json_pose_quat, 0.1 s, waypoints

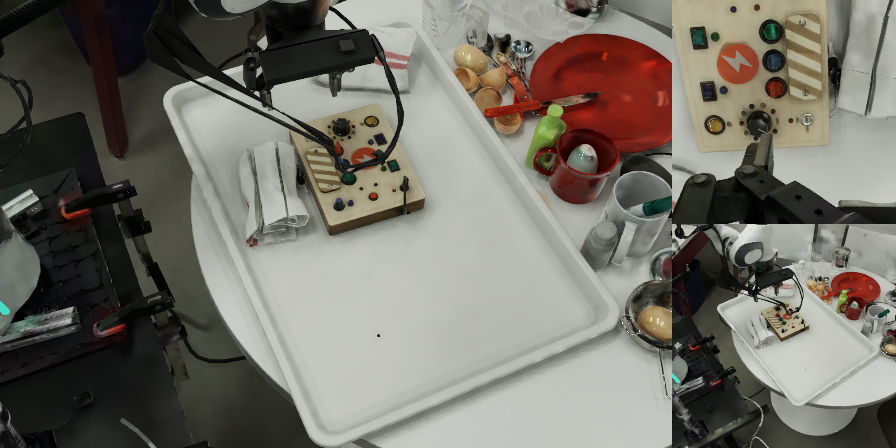R 474 48 159, 2 -1 -100, -99 13 -2, 84. Camera 201 -725 1060, 22 52 -83, 92 -39 0
{"arm": {"position": [0.474, 0.048, 0.159], "rotation": [0.003, -0.658, 0.753, -0.009], "gripper": 0.084}}

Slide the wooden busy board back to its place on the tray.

{"arm": {"position": [0.530, 0.075, 0.148], "rotation": [0.000, -0.661, 0.750, -0.001]}}
